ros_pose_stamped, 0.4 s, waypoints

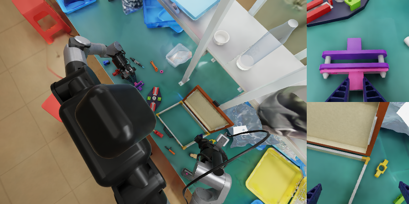R 349 -309 243, 57 16 -81, 30 -96 1, 103. L 229 288 16, 5 -82 -58, -100 -6 -1, 19. Camera 118 -109 1044, 13 19 -97, 81 -58 0
right_pose: {position: {x: 0.3487, y: -0.3090, z: 0.2430}, orientation: {x: -0.939, y: -0.144, z: -0.309, w: 0.040}}
right_gripper: {position: 0.1034}
left_pose: {position: {x: 0.2294, y: 0.2879, z: 0.0157}, orientation: {x: 0.644, y: -0.611, z: 0.336, w: 0.315}}
left_gripper: {position: 0.0193}

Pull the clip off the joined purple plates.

left_pose: {position: {x: 0.2286, y: 0.2891, z: 0.0403}, orientation: {x: 0.646, y: -0.610, z: 0.334, w: 0.314}}
left_gripper: {position: 0.0000}
